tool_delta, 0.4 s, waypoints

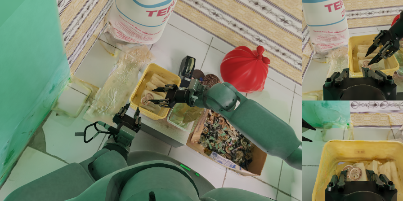R 238 847 306, -59 78 23, 37 0 93, 45. L 146 771 232, 31 57 76, 91 6 -42, 30. Camera 1034, 25 92 31, 96 -26 0

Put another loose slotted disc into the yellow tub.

R515499443500500500501 L500500500500500500501
